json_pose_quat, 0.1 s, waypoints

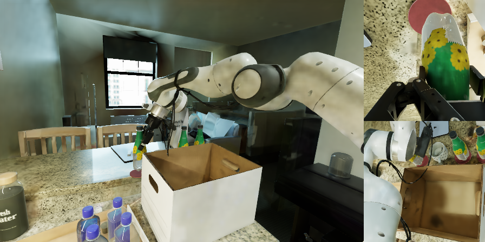R 789 256 260, 6 47 -88, -99 16 2, 59. Camera -7 479 549, 86 -48 -19, -48 -87 4
{"arm": {"position": [0.789, 0.256, 0.260], "rotation": [0.182, -0.626, 0.740, 0.166], "gripper": 0.059}}

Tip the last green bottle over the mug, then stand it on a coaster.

{"arm": {"position": [0.803, 0.258, 0.246], "rotation": [0.202, -0.621, 0.737, 0.173], "gripper": 0.019}}
